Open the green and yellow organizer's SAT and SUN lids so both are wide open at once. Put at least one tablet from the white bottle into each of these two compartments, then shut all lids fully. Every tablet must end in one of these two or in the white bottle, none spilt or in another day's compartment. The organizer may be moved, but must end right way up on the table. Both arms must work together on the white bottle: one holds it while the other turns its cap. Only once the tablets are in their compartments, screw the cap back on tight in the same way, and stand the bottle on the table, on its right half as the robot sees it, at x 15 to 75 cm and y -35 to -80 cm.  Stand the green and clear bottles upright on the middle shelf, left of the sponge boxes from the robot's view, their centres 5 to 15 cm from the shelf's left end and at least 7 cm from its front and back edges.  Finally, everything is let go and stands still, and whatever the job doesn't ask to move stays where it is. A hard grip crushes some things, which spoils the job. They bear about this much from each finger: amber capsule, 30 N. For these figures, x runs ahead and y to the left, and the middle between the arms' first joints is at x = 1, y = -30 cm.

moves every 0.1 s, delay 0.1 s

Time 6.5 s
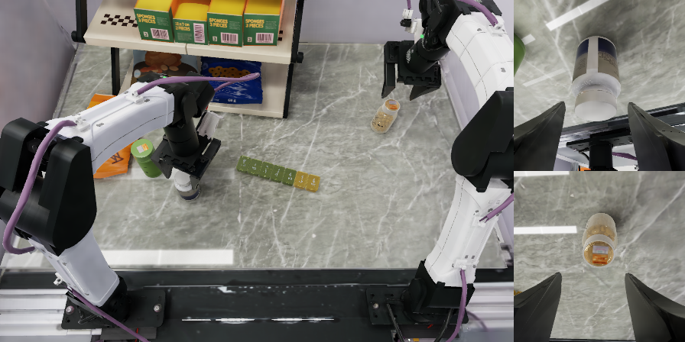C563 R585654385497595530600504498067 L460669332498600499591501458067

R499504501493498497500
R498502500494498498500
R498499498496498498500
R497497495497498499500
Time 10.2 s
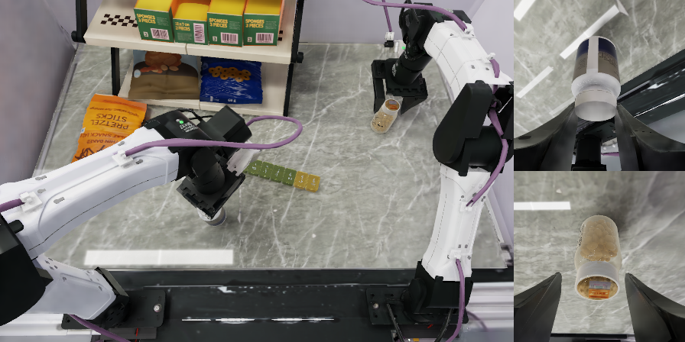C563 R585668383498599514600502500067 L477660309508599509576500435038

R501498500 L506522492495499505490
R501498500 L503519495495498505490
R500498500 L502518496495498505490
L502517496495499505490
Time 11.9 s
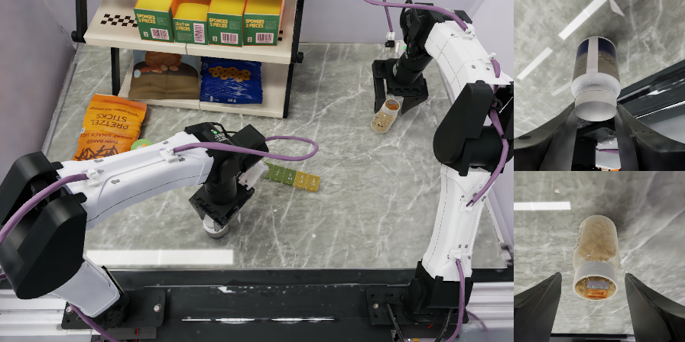C563 R585668383498599515600502500067 L478669307499600500577501436038

hold
R500499500501500500460 L500501500500500500525
R500499500501500500460 L500501499500500500525
R500499500501500500460 L500501499500500500524
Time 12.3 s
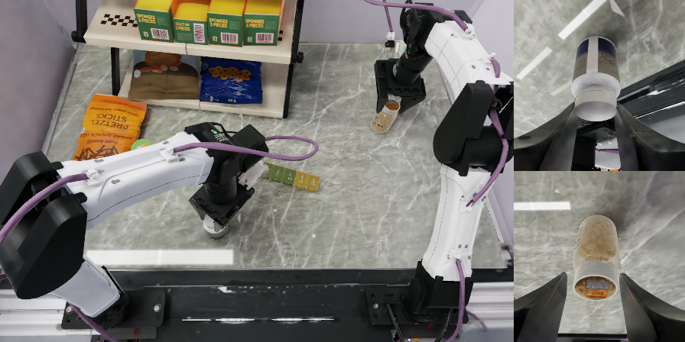C563 R585668383498599514600502500039 L478670307498600500577501436060

R500499500501500500462
R500499500501500500462
R500499501501500500462
R500499502
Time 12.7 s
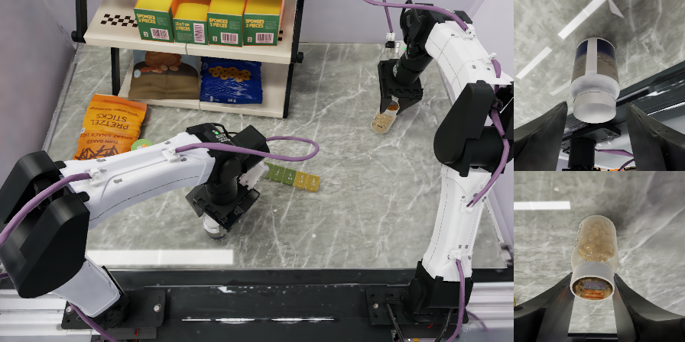C563 R585668383498599514600502500039 L478670307498600500577501436062

R500499502 L499485500
L499470500
R500486501 L503457501504499497516
R500473500501500500490 L508447501509498494516
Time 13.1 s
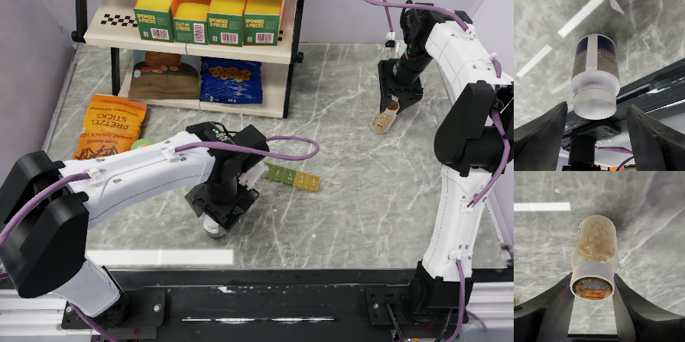C563 R585668383498599515600502500039 L478666307498600500577501436066

R494461495502501500490 L512455499515497491512
R488454489503502501490 L515467497518495489500
R487464485 L511480500516495491500
R479472477500503501490 L510490502515494492500
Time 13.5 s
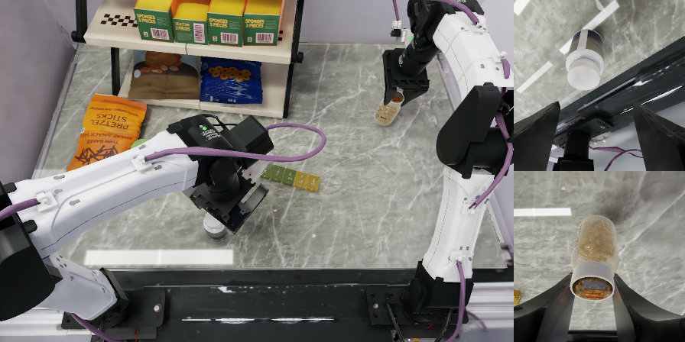C563 R585657382498598520600502499039 L483655305509599513578501437078

R470483472499504502490 L511495505516493492500
R462491465497505502490 L514496505518493491500
R459494467498506503490 L517494506520493489500
R460494472501507503490 L519493509521492488500
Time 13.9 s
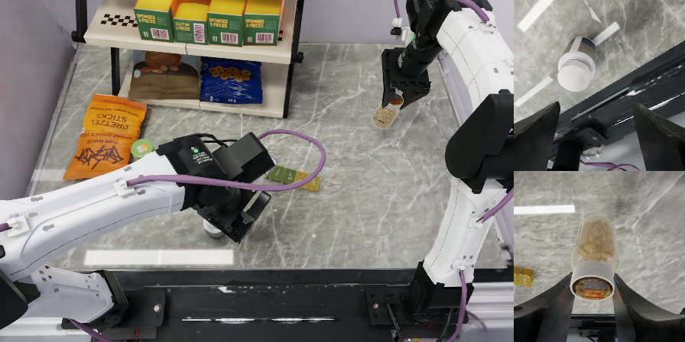C563 R575650371497598518600504497039 L486656303514595526580504441078

R462496474501508503490 L519493511521492487500
R462498474501508502490 L519494511521491487500
R462499474501509502490 L520493511521491486500
R462501473501509502490 L520492511522491486500
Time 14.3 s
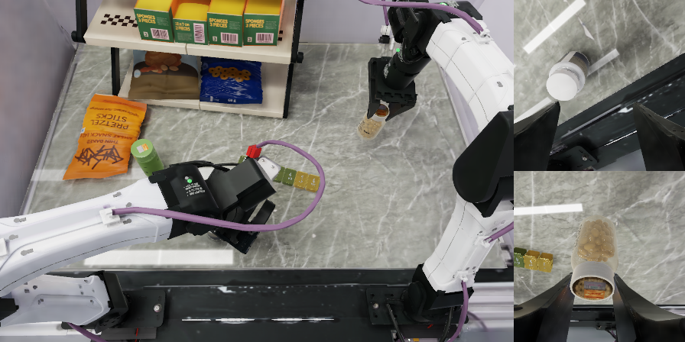C563 R565648363496598520600506493039 L489657302520590539583506444078

R462502472501509502490 L521492512522491485500
R463503473501509502490 L521492512522491485500
R463504474501509502490 L521492513522491485500
R462505474500509502490 L521491513522491484500
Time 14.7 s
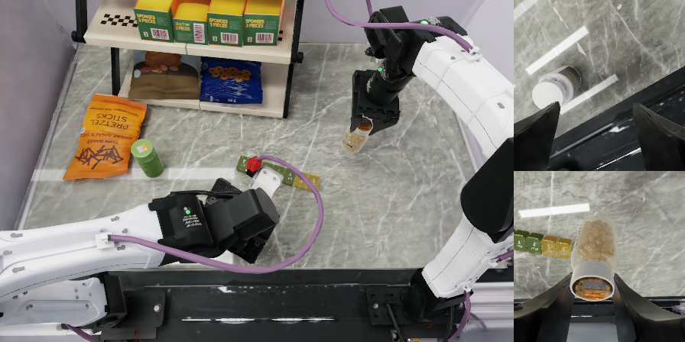C563 R553647351495598521599508487039 L494660301527579555585507448078

R463506473500510502490 L521490513522491484500
R463507473500510502490 L521489513522490483500
R463508472500510502490 L522488512523490483500
R463509472500510502490 L522489512523490482500
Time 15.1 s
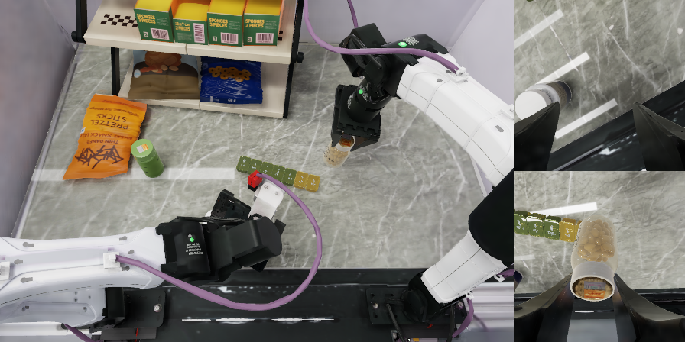C563 R542648342494597522598510483039 L499661300533566568587506452078

R463510473500510502490 L521491511522490483500
R464511473500510502490 L520494512522489483500
R464512473500511502490 L520494511522489483500
R465513473500511501490 L519493510521490483500
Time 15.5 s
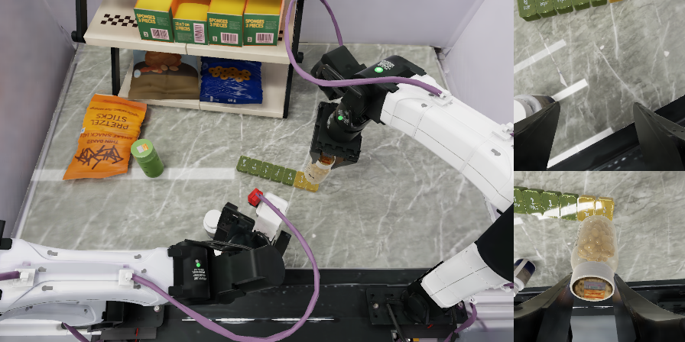C563 R533649333492597523597513479039 L503664300536552577589505455078

R465516473500511501490 L519492509521490482500
R465518473501510501490 L520492509521490481500
R466519474501510501490 L519493508521490482500
R476514484501509500490 L514489508517491486500
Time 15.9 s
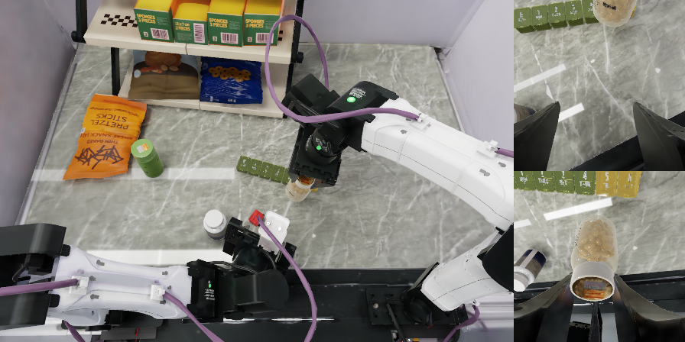C563 R522653323492597523595514474039 L508669300537536586591503460078

R482520491499509498490 L513487508517491485500
R488525496498508496490 L512486507516491484500
R490532494496506493490 L510493505516492486500
R491532493495504492490 L507493505513493489500
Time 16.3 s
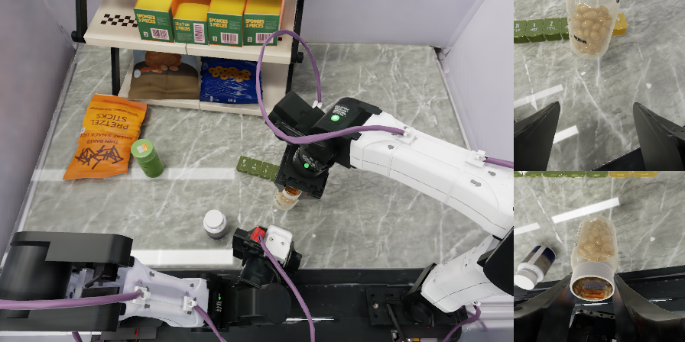C563 R517656320492597524594515468039 L512672300536520591593500463078

R495533495495503492490 L506486505511493489500
R498530498495503492490 L505483505508494489500
R500528499496502492490 L503486504507494491500
R500528499495502491490 L501490503506495493500
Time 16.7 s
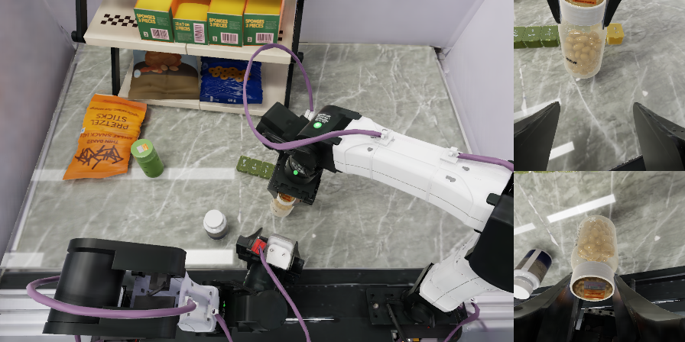C563 R516661320496598521594511467039 L514671301535511593594496465078

R500524499496501492490 L500492503505495495500
R500522498496501493490 L499491502503496496500
R500521499496501493490 L499491502502496497500
R500521499496501493490 L499492502502497497500
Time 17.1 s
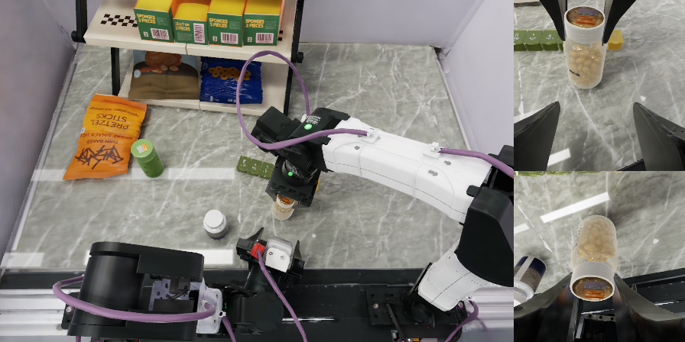C563 R516664320499598519594508466039 L514670301534508594594494466078

R500522499496501493490 L499492502502497498500
R499518499497501494490 L500494502501498498500
R499514499498501495490 L500497501
R499513499498501495490
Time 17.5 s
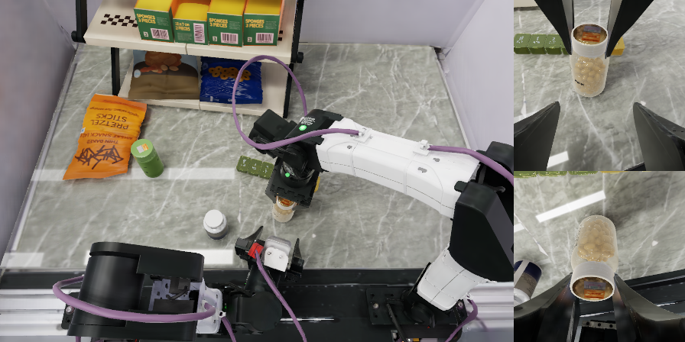C563 R516666319500598517594506466039 L513669301532506594595493468078

R499512499498501495490
R499512499498501495490
R499512499498500495490 L502499500
R499511499498500496490 L502499500
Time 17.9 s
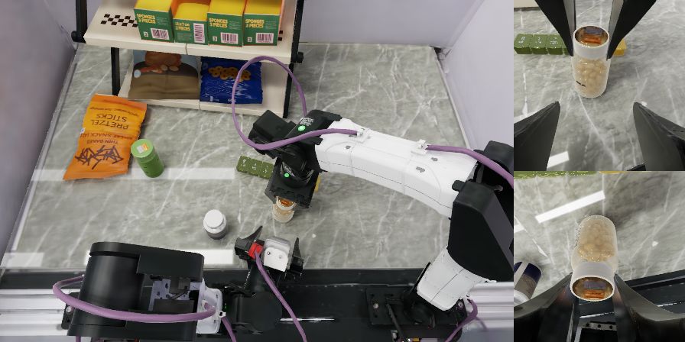C563 R516668319503599516594503466039 L513669302532506595595493468078

R498505501
R499503500
R500503500
R500503500
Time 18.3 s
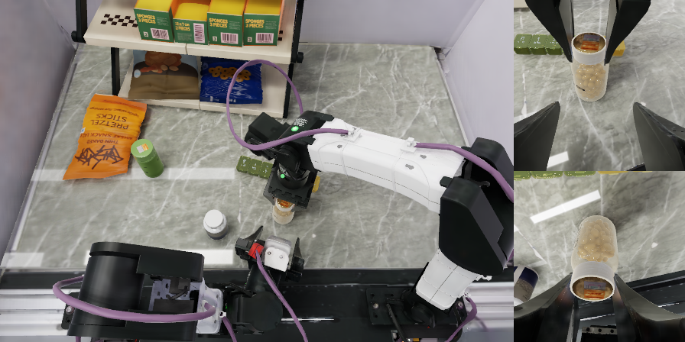C563 R516668319504599516594502466039 L513669302532506595595493468078

R500503500
R500503500
R500503500
R500503500
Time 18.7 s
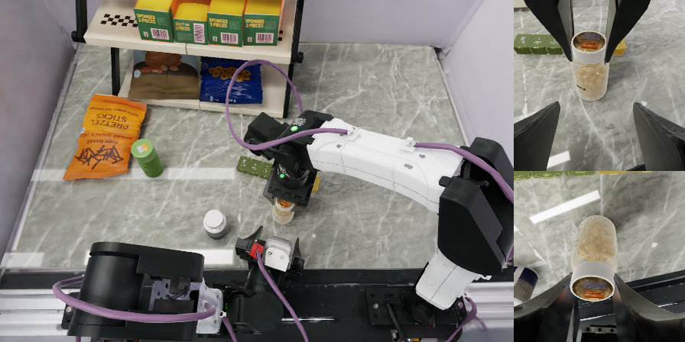C563 R516668319504599516594501466039 L513669302532507595595494468078

R500503500500500500524
R500503500500500500524
R500503500500500500524
hold
R502496499
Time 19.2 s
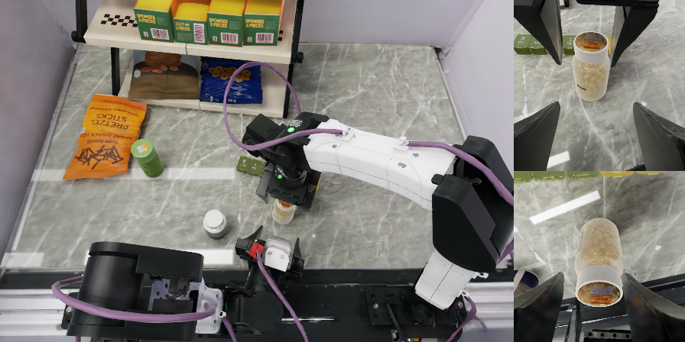C563 R515670320504599516594501466062 L513668302532506595595494468078

R503496498
R503496498
R503483498
R503469498
R504455500502497501506
R503444502504495502506
R503452502504495502505
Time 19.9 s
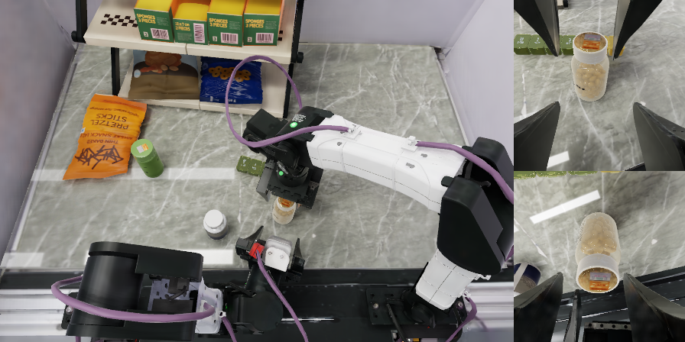C563 R515662320503598517594503466067 L514669301532506594595494468078

R509462503506489501500
R512471504508483501500
R514475507511478501500 L502512506500497503500
R514477510513476503500 L504523512501495506500
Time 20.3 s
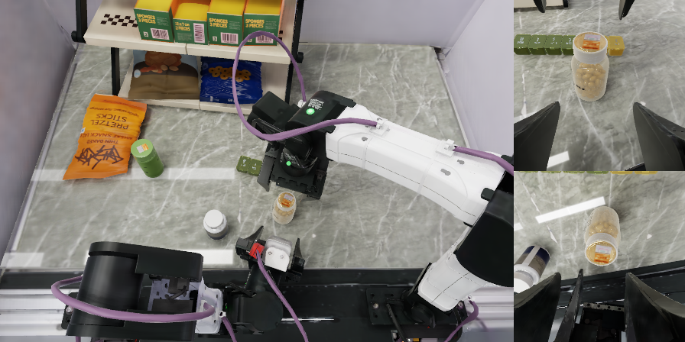C563 R517651320497597525598508480068 L515668302532506594595493468078

R514483512514475503500 L506535520501493509500
R510488515514474503500 L502547526501490513500
R507492515512481502500 L498535522500492511500
R505494517512481503500 L498524524500491507500
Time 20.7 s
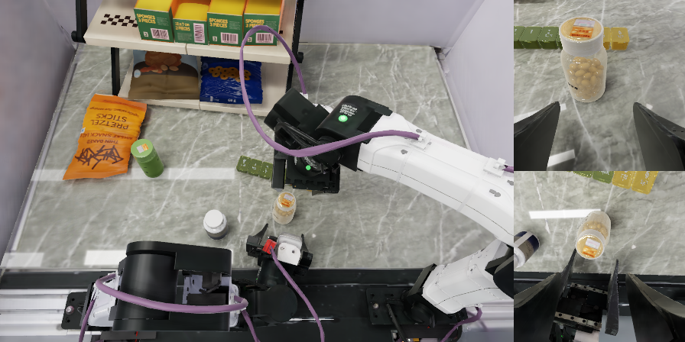C563 R520647321488593534599512503068 L518678308525508597597500475078

R504494517513480505500 L497517527500490504500
R507496519515477506500 L497516532501488503500
R505494519516475507500 L495517534500488503500
R501494519517473508500 L492515522500492504500
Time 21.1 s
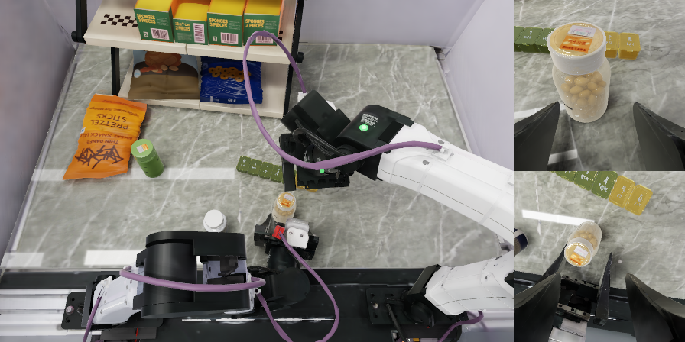C563 R525648324480589541597512522068 L519680317515508598599498485078

R498495519517472508500 L492512511500495504500
R498498519516471509500 L492512503500497504500
R497498519517471509500 L493512501500498505500
R497499519517471510500 L493512500500498505500
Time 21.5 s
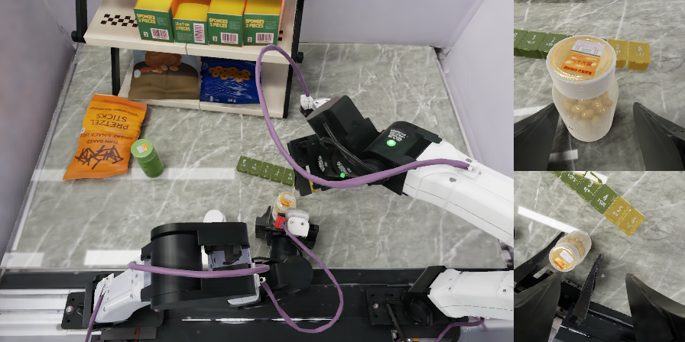C563 R528650326469584545590512541068 L519680319514508599599497487078

R495499519518470510500 L493512500500498504500
R494499519518470510500 L494510500500498504500
R493500519519470510500 L495505501500498502500
R493502518519469511500 L497501501
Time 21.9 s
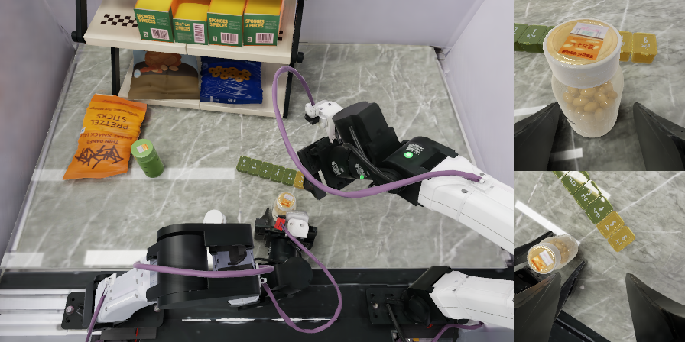C563 R531654329455577545578509562068 L518683319513508599599501487078

R494503518520469511500 L498499500
R494504518521468511500
R493504518522468511500
R492506517521468511500
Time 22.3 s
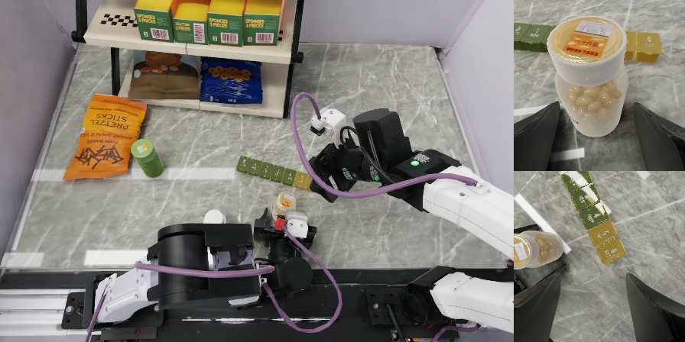C563 R534660331442570542562505579068 L517683319511508599599502488078

R492508515520470511500
R491508513517474510500
R491505510515478509500
R490500509514481509500
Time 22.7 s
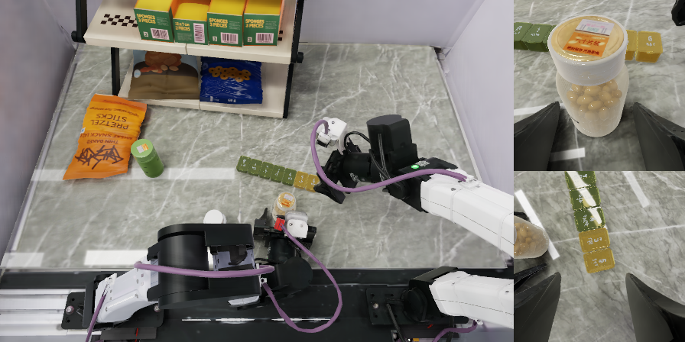C563 R535666334431563536545499589068 L517683319511508599599501489078

R491499509512483508500
R493501507510485507500
R494502506509487507500
R495500504508489506500
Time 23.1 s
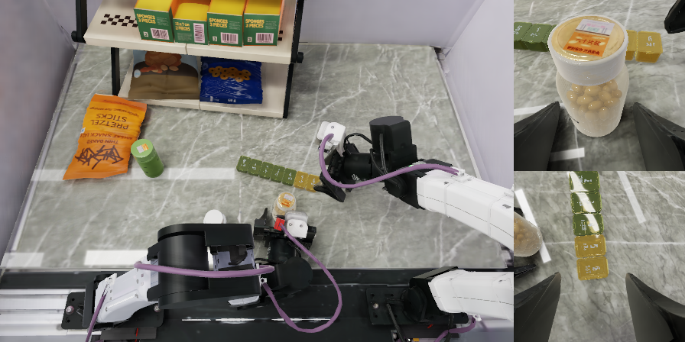C563 R535668336425558532535493593068 L517683319511508599599501489078

R495500503507490506500
R495500504507490506500
R496500503505491506500
R496500502504493505500
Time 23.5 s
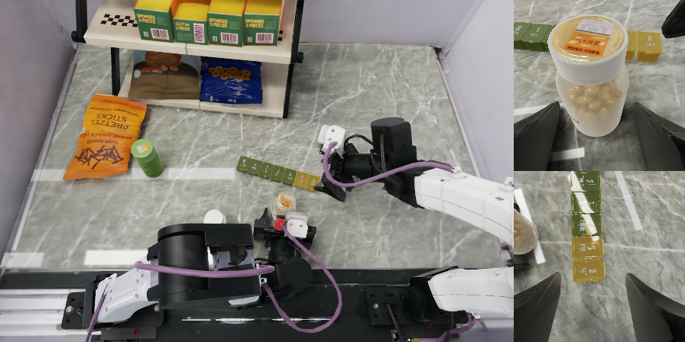C563 R535670336423556531531490595068 L517683319511508599599501489078

R496497501504494505500
R495495501503495505500
R495496500503495505500
R495496500502495505500
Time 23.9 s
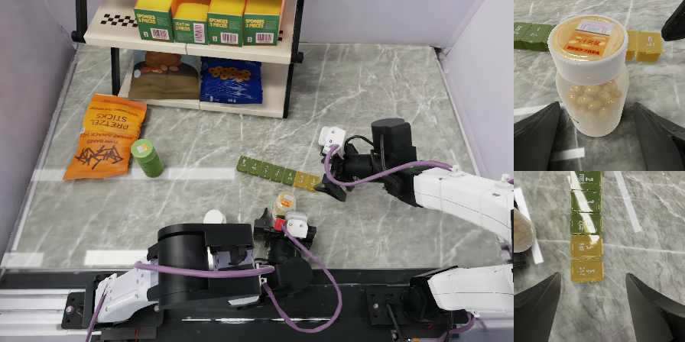C563 R535669336422555530529489595068 L517683319511508599599501489078

R496497500502496504500
R497498499501497503500
R498498499
hold
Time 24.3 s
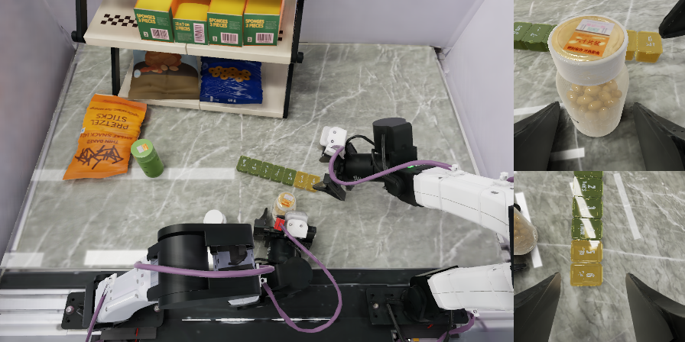C563 R534669336420552529526488596068 L517683319511508599599501489078

hold
hold
hold
hold
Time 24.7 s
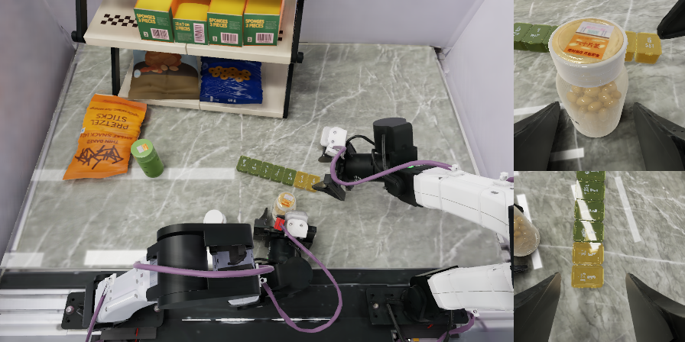C563 R534668336419552528526488596068 L517683319511508599599501489078

L500501500500500501460
L500501500500500501460
L500501500500500501460
L500501500500500500460
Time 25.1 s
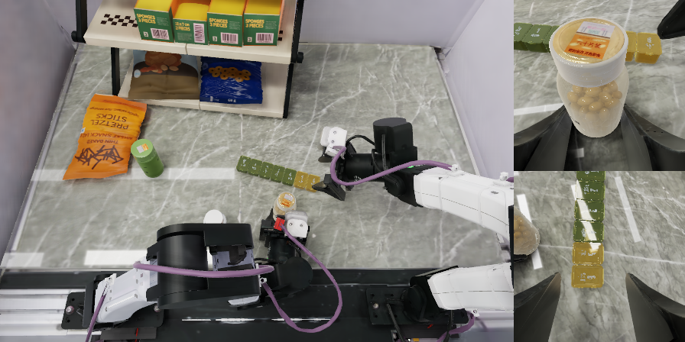C563 R534668336419552528526488596068 L517683319511508599599501489050

L500501500500500500460
L500501500500500500460
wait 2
L500487500
L500473500
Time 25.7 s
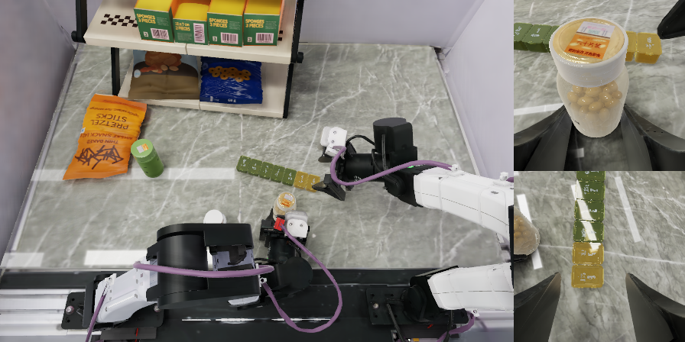C563 R534668336419552528526488596068 L517682319511508599599501489050

L500456501
L499445500
L490447503
L481454507500500505490
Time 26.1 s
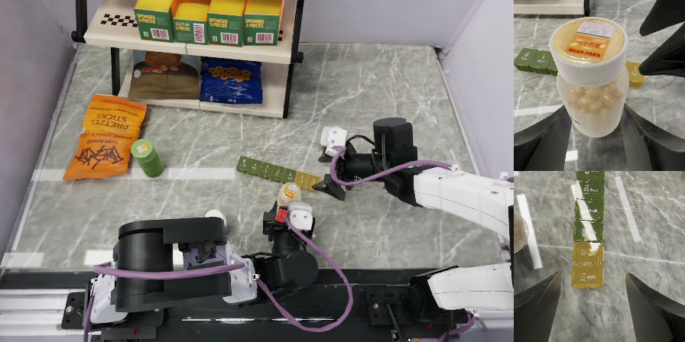C563 R534669336419552528526488596068 L519665319512507599599495488050

L470469513501500507490
L463479518501500508490
L461486520502501508490
L463486521502502505490
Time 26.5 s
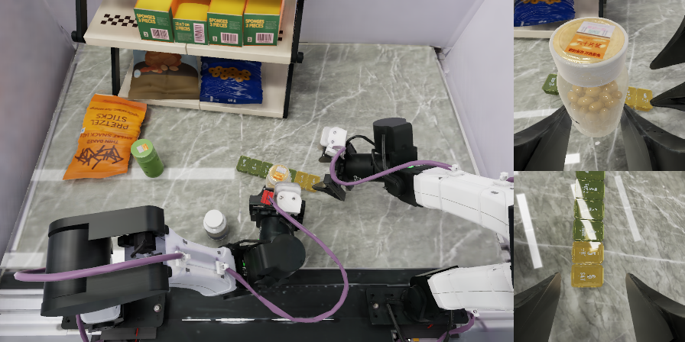C563 R534669336420552528526488596068 L507655325509506599600500491050

L466482521503503502490
L467481521503504500490
L468481521503504500490
L468481521504504500490
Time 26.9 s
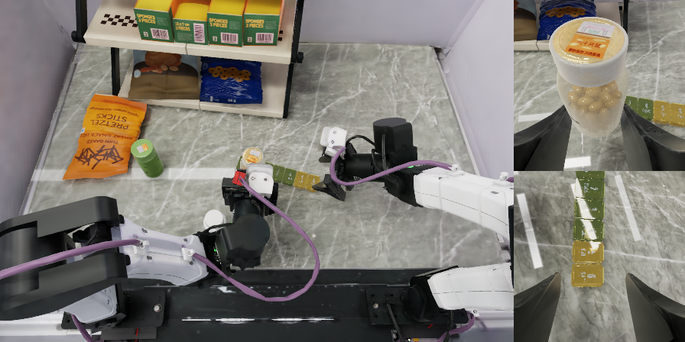C563 R534669336420552528526488596068 L496650331507505600600501493050

L469481521504504500490
L469482520504505500490
L470483520503505501490
L470483519503506501490
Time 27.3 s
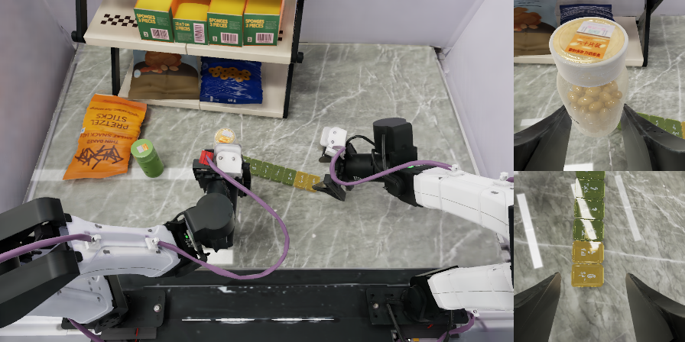C563 R534669336420552528526488596068 L483644338505501600600498495050

L471486519503506503490
L471489519502507504490
L473492519501507504490
L473491519501507504490
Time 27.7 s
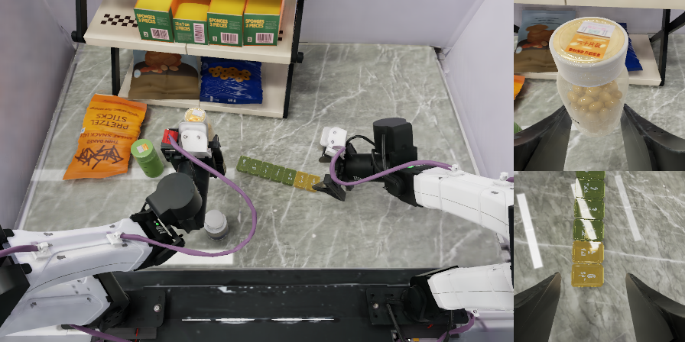C563 R534669336420552528526488596068 L471637346504497600600497496050

L474491519501508504490
L475492518501508504490
L475491519501508504490
L477490519502509503490
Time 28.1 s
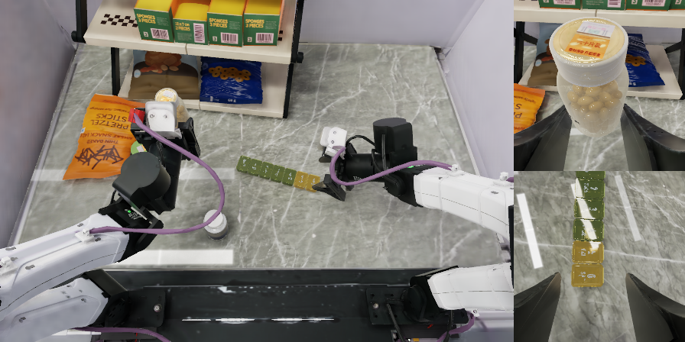C563 R534669336420552528526488596068 L458633352503496600600498497050

L477486520502509502490
L478480522504509501490
L479474523505509500490
L479468524507509500490
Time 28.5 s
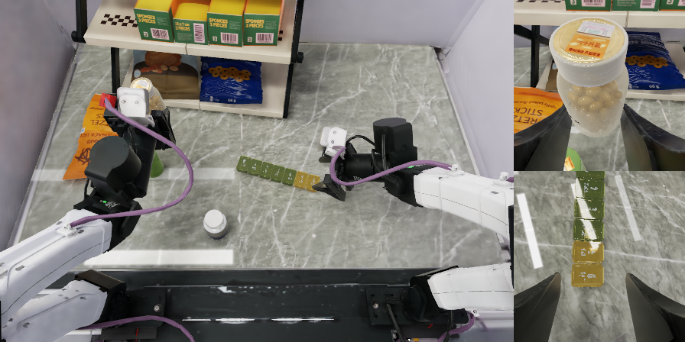C563 R534669336420552528526488596068 L444631359503497600600500497050

L479468524507508500490
L478471525506508500490
L478475526506508500490
L477476526505508499490
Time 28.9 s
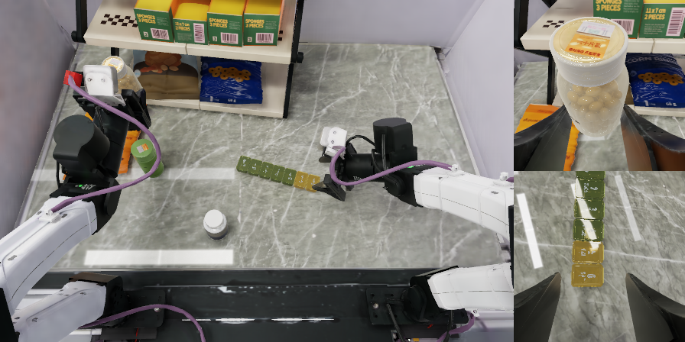C563 R534669336420552528526488596068 L433625366503494600600500497050

L476475526506508499490
L476471526507508499490
L487475519506507499490
L491478520506507500490
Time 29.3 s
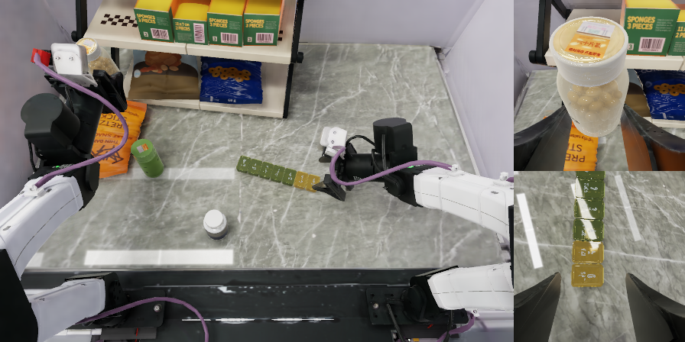C563 R534669336420552528526488596068 L423621372504492600600499496050

L495481521505507500490
L492482525504506500490
L490483523504504500490
L494485518504504500490
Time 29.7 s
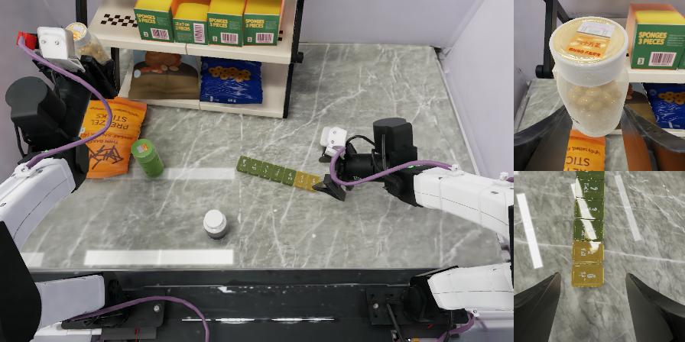C563 R534669336420552528526488596068 L421618378507492599600499493050

L498487516504503500490
L500490515503503500490
L501491515503503500490
L501491515503503500490
